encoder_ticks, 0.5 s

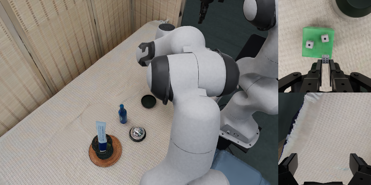R joints -115 -9 78 -124 10 122 64, 437 -551 266, 1 1 -100, -48 88 0, 72. L joints -48 26 1 -114 0 140 12, 424 -191 94, 1 0 -100, -97 23 -1, 9. Camera 24 422 986, 38 -42 -83, -74 -67 1
745,1950,2936,639,2167,3431,2776,72,1507,2338,2063,749,2047,3642,2183,9

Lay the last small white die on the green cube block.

745,1950,2936,639,2167,3431,2776,72,1504,2346,2065,759,2040,3634,2190,0
